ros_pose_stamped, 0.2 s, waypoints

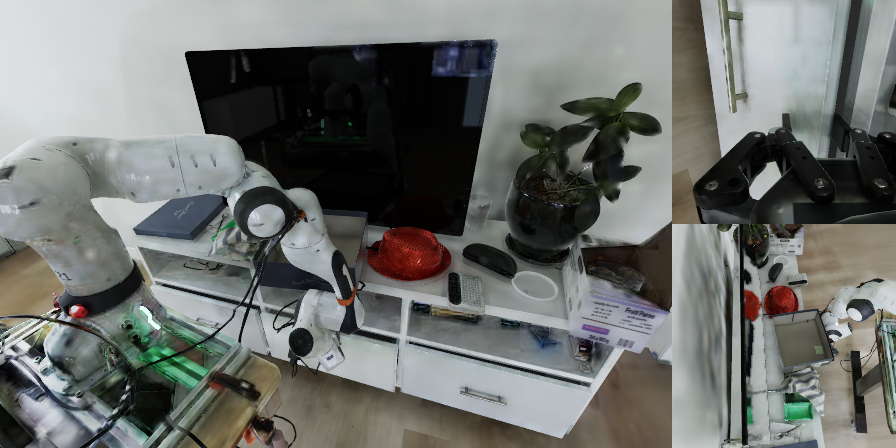R 436 -232 247, 66 10 -74, 73 13 67, 44. Camera -185 -631 1190, 72 43 -55, 48 -88 -7
pose: {position: {x: 0.4361, y: -0.2321, z: 0.2466}, orientation: {x: 0.603, y: 0.712, z: 0.270, w: 0.238}}
gripper: {position: 0.0442}

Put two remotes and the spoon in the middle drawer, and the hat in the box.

pose: {position: {x: 0.3921, y: -0.2389, z: 0.2416}, orientation: {x: 0.618, y: 0.720, z: 0.241, w: 0.206}}
gripper: {position: 0.0452}
